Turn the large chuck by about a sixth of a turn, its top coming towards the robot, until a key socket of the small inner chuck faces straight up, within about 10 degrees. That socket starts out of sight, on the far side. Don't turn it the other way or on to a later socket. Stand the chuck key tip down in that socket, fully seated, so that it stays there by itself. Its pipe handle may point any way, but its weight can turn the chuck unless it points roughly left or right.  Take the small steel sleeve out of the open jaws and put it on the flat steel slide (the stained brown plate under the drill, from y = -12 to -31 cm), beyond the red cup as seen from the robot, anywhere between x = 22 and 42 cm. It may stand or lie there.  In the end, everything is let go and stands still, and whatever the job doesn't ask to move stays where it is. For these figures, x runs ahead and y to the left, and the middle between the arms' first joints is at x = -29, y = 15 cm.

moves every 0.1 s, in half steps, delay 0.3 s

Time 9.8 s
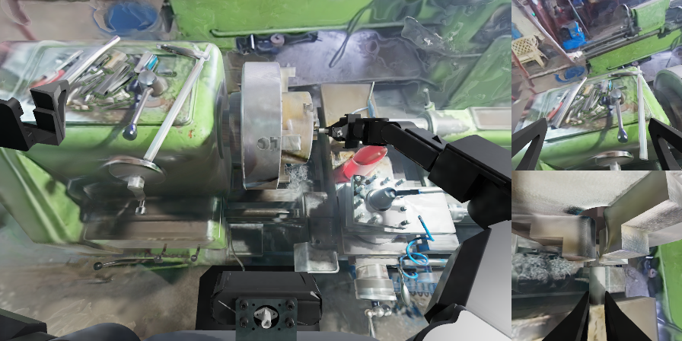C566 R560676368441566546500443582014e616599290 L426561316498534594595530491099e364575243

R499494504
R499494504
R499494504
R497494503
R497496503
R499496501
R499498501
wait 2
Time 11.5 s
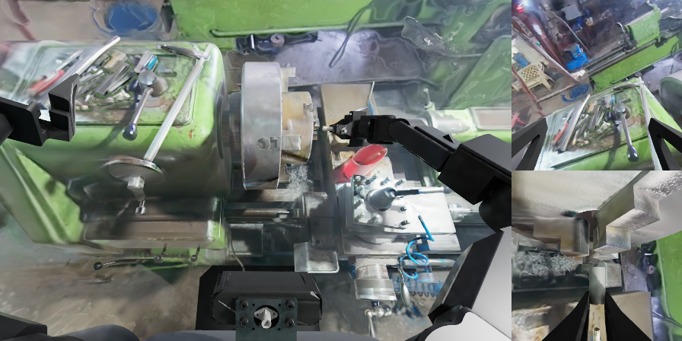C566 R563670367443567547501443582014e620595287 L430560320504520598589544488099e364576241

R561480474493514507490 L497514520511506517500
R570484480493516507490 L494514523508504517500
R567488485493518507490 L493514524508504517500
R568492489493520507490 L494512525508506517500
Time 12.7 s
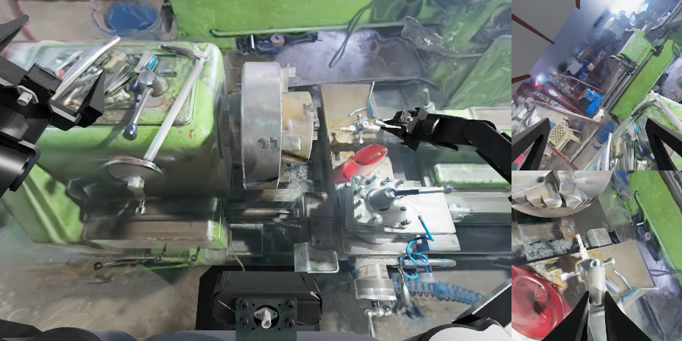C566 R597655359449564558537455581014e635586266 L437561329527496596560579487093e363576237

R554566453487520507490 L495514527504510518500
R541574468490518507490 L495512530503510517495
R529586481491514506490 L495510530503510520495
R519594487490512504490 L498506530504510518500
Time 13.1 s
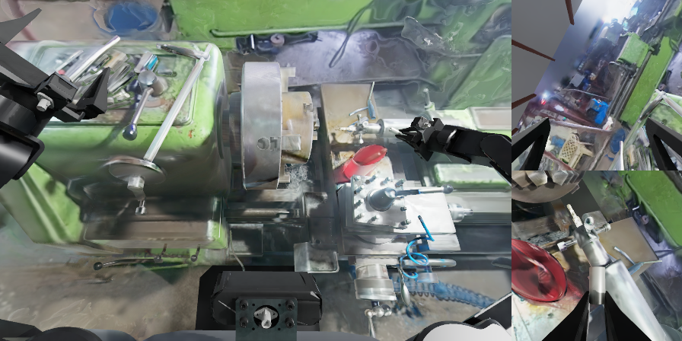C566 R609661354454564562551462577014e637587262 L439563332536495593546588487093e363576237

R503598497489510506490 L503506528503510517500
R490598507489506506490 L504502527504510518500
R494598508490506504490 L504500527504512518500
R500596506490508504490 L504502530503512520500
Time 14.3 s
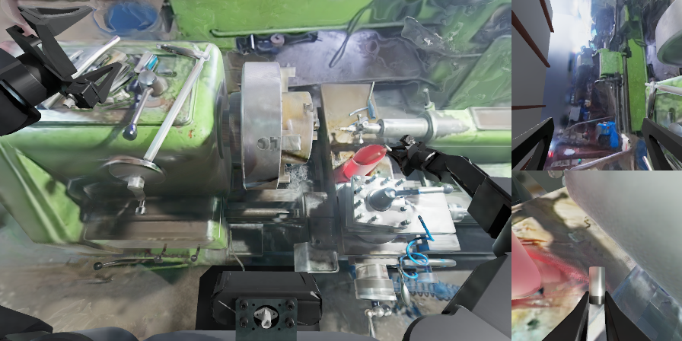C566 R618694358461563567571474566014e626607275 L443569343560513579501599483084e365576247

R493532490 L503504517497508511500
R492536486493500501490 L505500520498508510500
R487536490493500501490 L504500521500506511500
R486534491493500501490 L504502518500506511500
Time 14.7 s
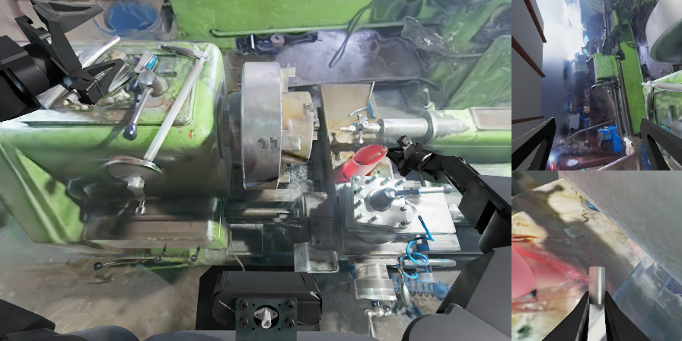C566 R618698359461564567572476565014e623610278 L444571345563519575492598483083e366575251

R486530489494498503490 L503498514500504506500
R487526487 L500496511
R492526486 L497496508
R487526484 L499496507
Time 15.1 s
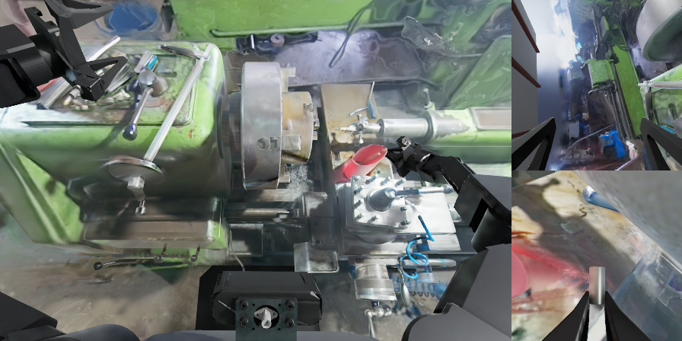C566 R618700360462564566573477564014e622611279 L445572348565524572483597483083e367574254

R485526484494498500490 L500496506
R485526484494498500490 L500498506
R483518488 L501498504
R489508497
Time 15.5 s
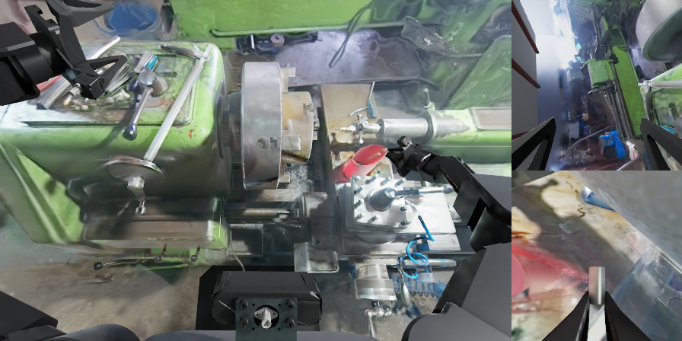C566 R619700360462564566574478564014e621612280 L445572348565524572483597483083e367574255

R492502500
R494502500
R496500499
hold
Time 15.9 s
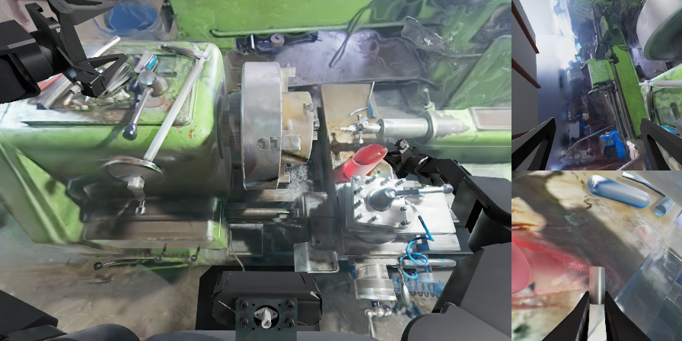C566 R618703358462566565573479565014e621613280 L445571349565524572483597483083e367574255

hold
hold
hold
hold
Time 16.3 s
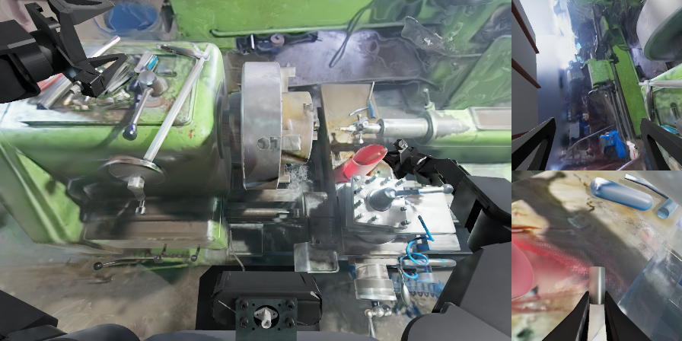C566 R617703358461565565573479565014e621613280 L445571349565524572483597483083e368574256

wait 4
R500502500500500500514 L506510511496508513495
R497502500500498500514 L512520524493518527495
R501500499500500500512 L518518536490520527494
L515522536490518527500
R500472492503494494500 L508522531491514523500
R495444486506490492500 L508522526490512518500
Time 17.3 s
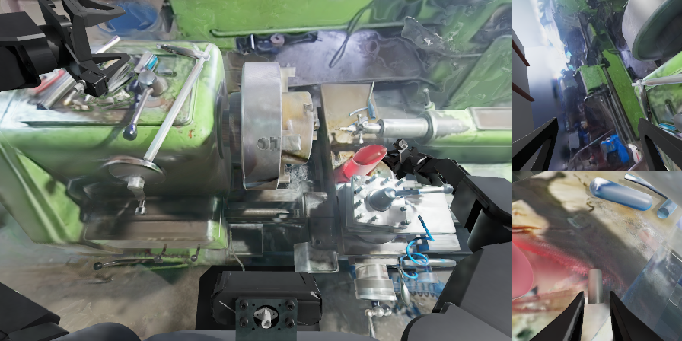C566 R617703358461565565573479565025e621613280 L447575351567536564468593482077e370572261

R492418480507486493500 L505522523493512518500
R503430497510492496500 L504512516496506510500
R499432501509492497500 L504514513496506510494
R496430493506492494500 L505522514493512515494
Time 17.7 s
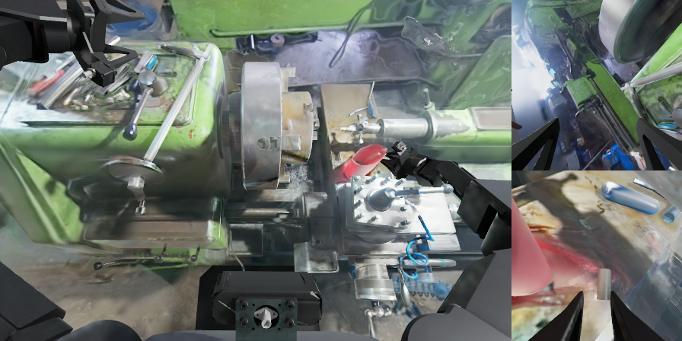C566 R615699355461567563569476568026e625609276 L449580357567552554450584482075e375567270

R494404494509490494500 L510526521491514517500
R510428502510494496500 L508516514496508510500
R504432501509496497500 L503516514496508510500
R500426494504494496500 L501522516496512516500
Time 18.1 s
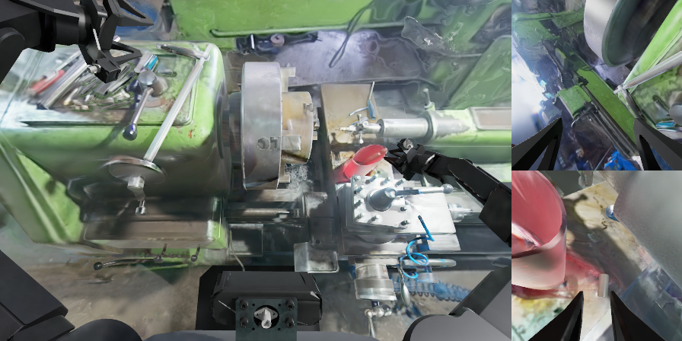C566 R614688352459567562564473572026e631601270 L451584360565561546439578483069e378564275

R499400496509490497500 L508528523494514517500
R513422507511498497500 L507518513496508510500
R503428506510496499500 L501518513496506510494
R492422500506492497500 L500522514496514516494
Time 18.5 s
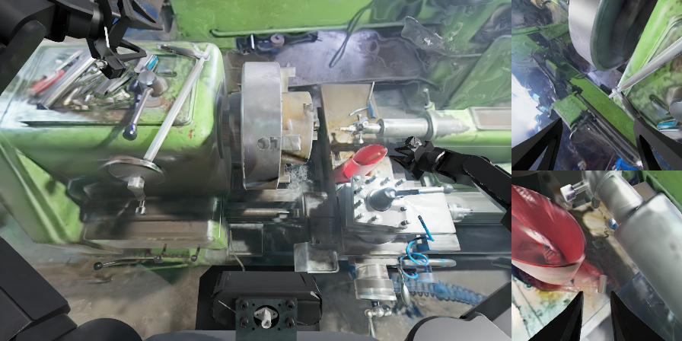C566 R613678349457567561560470575026e636594264 L452588363562568539430570487069e382561279

R496400504510492496500 L507530518494516517500
R483402522517490497507 L508532517494514517500
R464420529518484499507 L501530516496512518500
R447430532517482500500 L500526517496514518500
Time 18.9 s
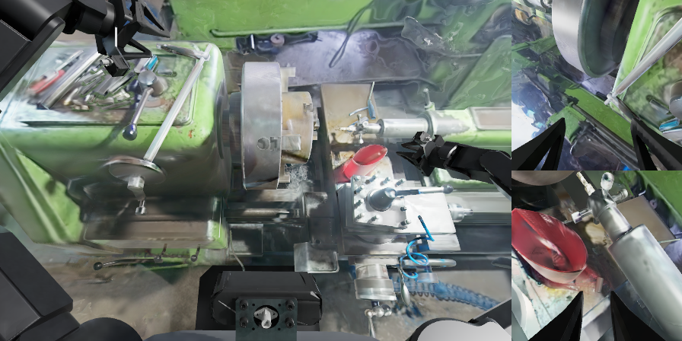C566 R612667347456567559555468577026e638588258 L453592366558576531422563492063e387559284

R469446528513490502500 L500514511496508510500
R460448533513488502508 L503516511496506510495
R447448540516482499508 L500522511496512516495
R432434550518478502500 L504528513494514520500
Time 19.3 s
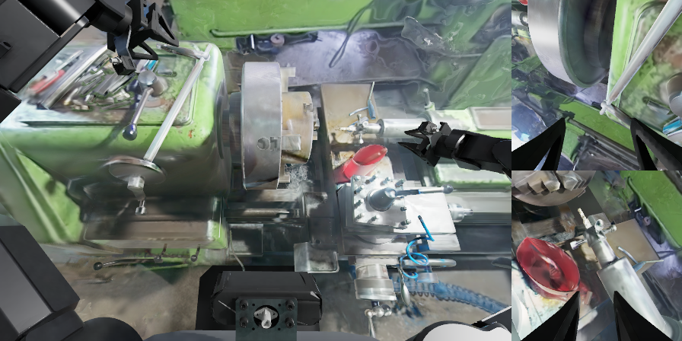C566 R607656349452563561549462579032e639585256 L454598368550583523415552499063e393556289

R451444539514486503500 L503516509496508510500
R457452536514488500506 L500514508496508510500
R453452538516486499506 L496520510496510516500
R434440547518482502500 L503526514494512520500
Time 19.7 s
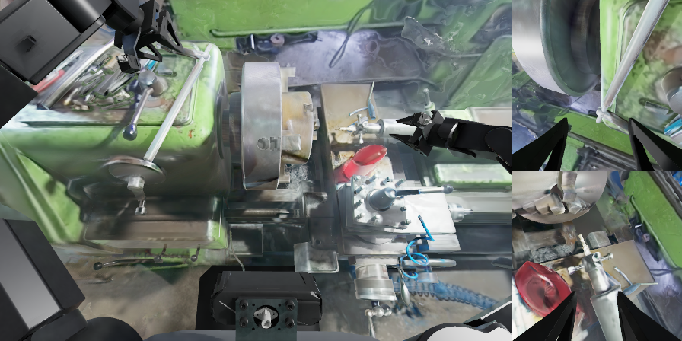C566 R598649354445559559540457581039e638584260 L455602370543589516410542506059e399555294

R451448539514486503500 L507516507496508510500
R459460538513488502500 L501514510497506511500e532480513
R456466546514488500500 L496520507494510517500e539478515
R439458557516486502500 L500522511493510521500
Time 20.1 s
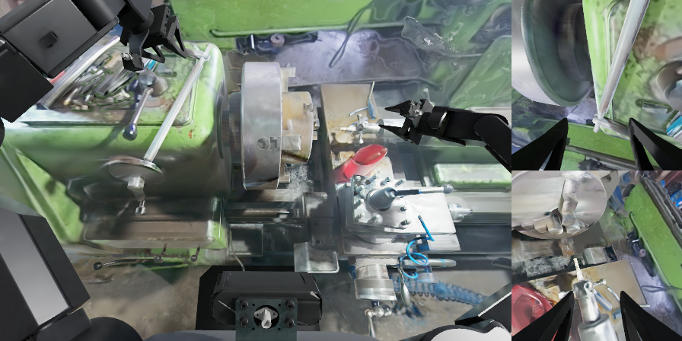C566 R589644359439555557532451581044e635585265 L456606372534594510406533512059e404553297

R461462546511492500500 L504516507494506511500
R470468546511494500505 L499518507494504511494
R465476553514492500505 L496524507491508517494e541492516
R444476563514488500500 L501530510493510521500e553492523
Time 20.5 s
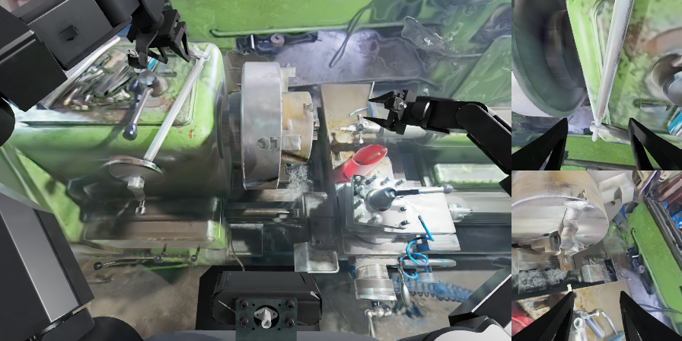C566 R577641364433552553523447582044e632585272 L456609373524597505404522518059e412550301

R457474545510492502500 L506516506496506513500
R468476545511494500500 L500510506494506511500
R467482552513492499500 L494516508494508517500
R454484565513492499500 L501524513494510520500
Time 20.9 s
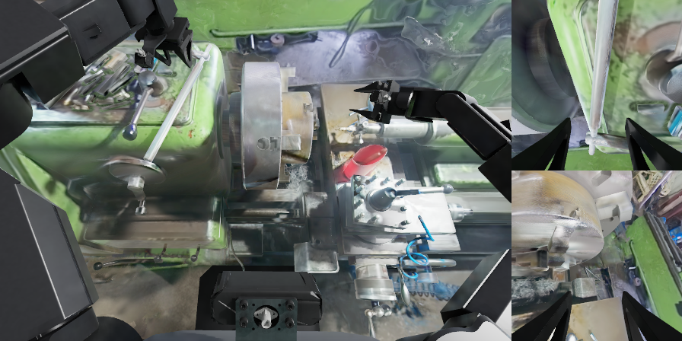C566 R568640371428549550516443580049e626587280 L456614375512599500404512524053e420549304

R458482546508494500500 L507522504494506511500
R467486543508494500500 L500516503
R468488551510492499500 L492518497
R461490560511494497500 L493518496
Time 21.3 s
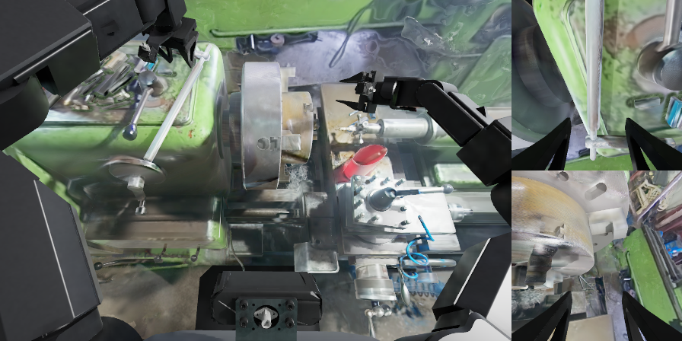C566 R559639378424545547511438578049e619588289 L457614377501600497405502530053e426549306

R460484545510494499500 L493518496
R477486537507496499500 L496514496
R490486538507498499500 L499506499
R488486539507500499500
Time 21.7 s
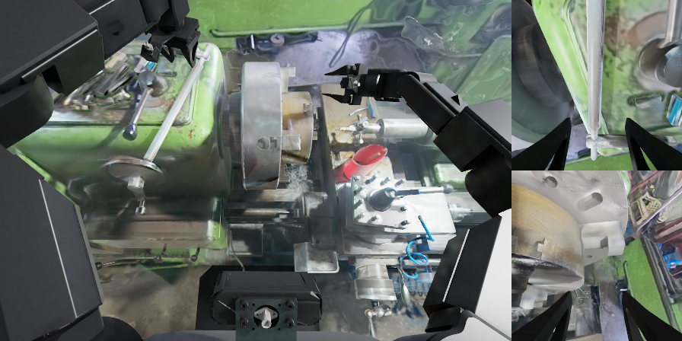C566 R550639384421543543506434575049e611588296 L457615377500600496405501530053e427549307

R478484532507498499500
R484484527506498497500
R493484527506500497500
R494482525506500497500
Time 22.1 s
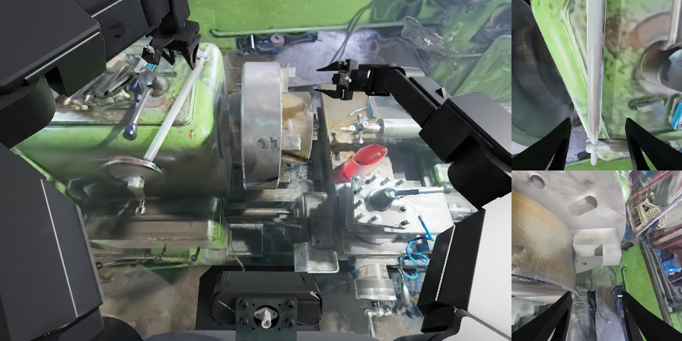C566 R545640388419541542503432574049e605589301 L457616377500600496405501530053e427550307

R494484523507500499500
R493484524506500500500
R493486521504498499500
R497488520
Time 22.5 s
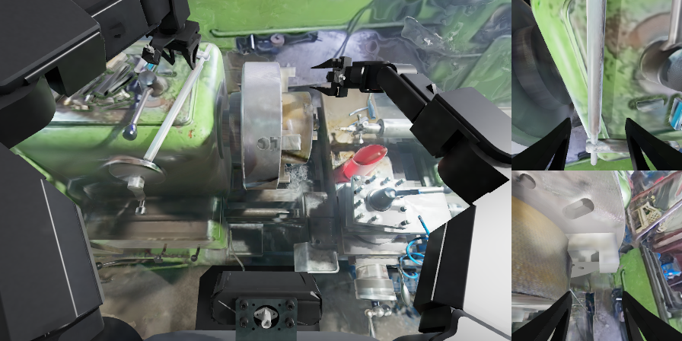C566 R542640391418541541501431572049e601589303 L457616377500600496405501530053e427550307

R501484516
R505482514
R507482513
R507482513
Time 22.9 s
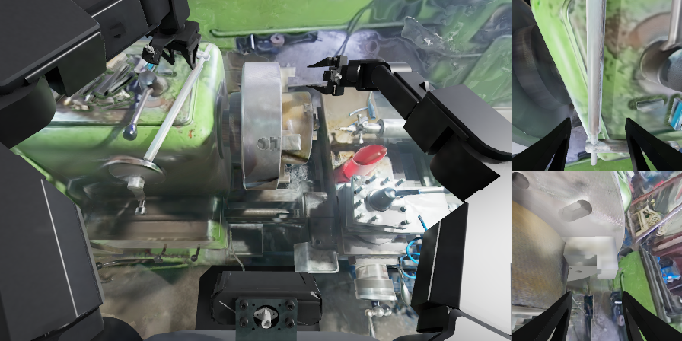C566 R540640392417540539500430572049e598589305 L457616377500600496405501530053e427550307

R507482513
R504486510
R499494504
hold
hold
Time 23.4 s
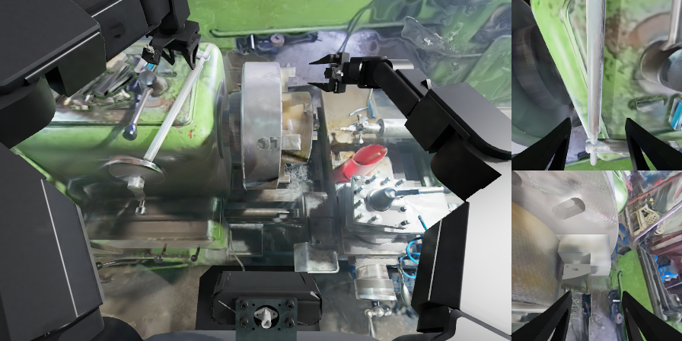C566 R541638393418540541501429571049e598588305 L457616377500600496405501530053e427550307

hold
hold
R482508510 L499524490500502500490
R467514518 L499544482500504500490
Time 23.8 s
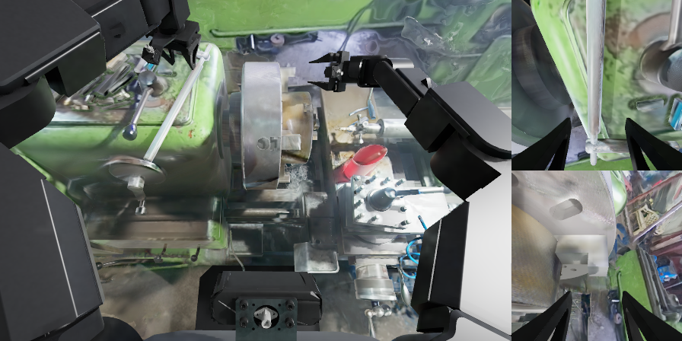C566 R541638394418540541500429571049e597588306 L457616377500600496405501530053e427550307

R459520518 L497554472496506501495
R473520510 L505544473494508503500
R489524508 L507534482497506503500
R494526508 L504526490
R486528505 L502526490
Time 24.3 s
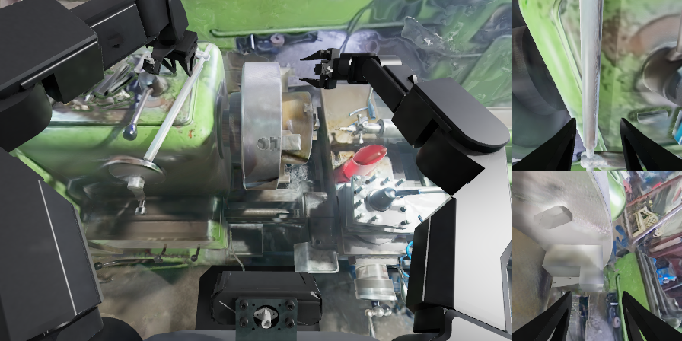C566 R534638397418540540500428570049e591588308 L455623375501600496405502530042e425552307

R483526503 L500526492
R492520500 L500518492
R497520500 L501516493e491514503
R496522501 L501516493e491516503
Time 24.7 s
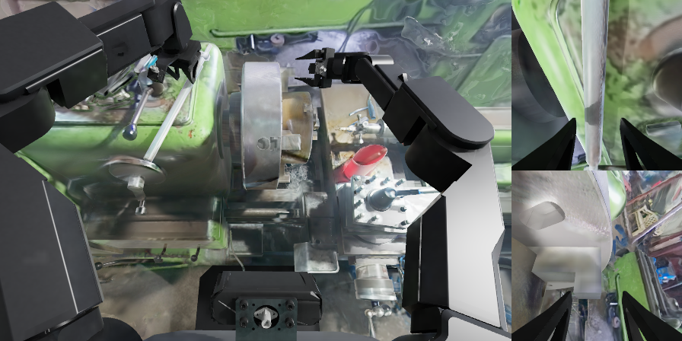C566 R532640399418540541500428570049e587589310 L456627374500600496405501530042e424554308

R490524501 L510520490
R490522498 L509510492
R494520497 L509504494
R501518499 L509506494
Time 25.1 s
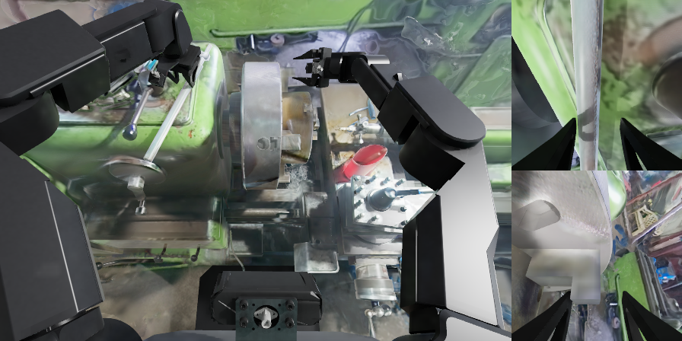C566 R530641400418540541500428570049e584590311 L455631374499600496405500530042e424557309

R500520497 L509504494
R499518496 L509504494
R500518494497500500460 L509500494500504500460
R500516494497500500460 L509500494500504500460
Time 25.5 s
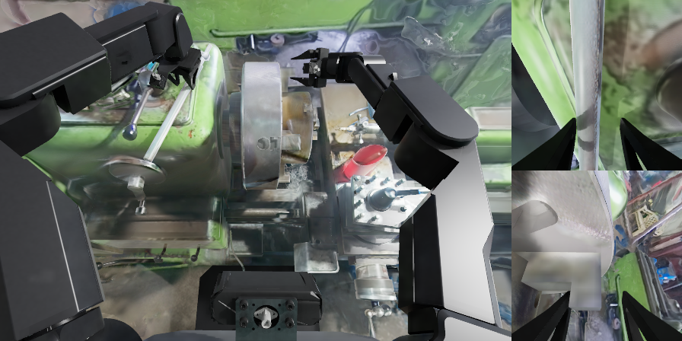C566 R529641401418540541500428570049e582590312 L455632374499600495405500530042e423558309

R501510499500502500465 L506500494500502500473
R501502499501502501475 L504500496500502500481
R504502499501502501474 L504500496500502500481
R504502499501502501474 L504500496500502500481
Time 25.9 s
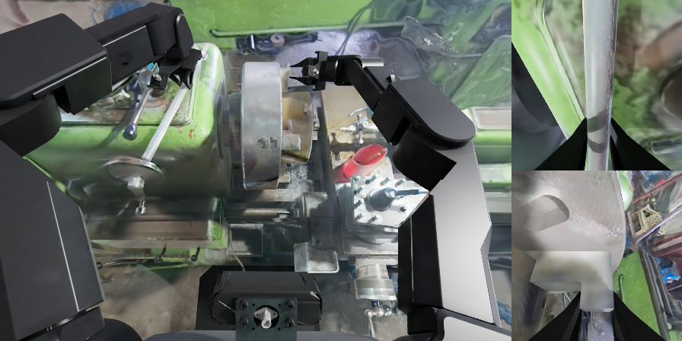C566 R529644400418541540500430571026e582591312 L455632374499600495405501530020e423558309

L504500496
L504500496
L504500496
L504500499
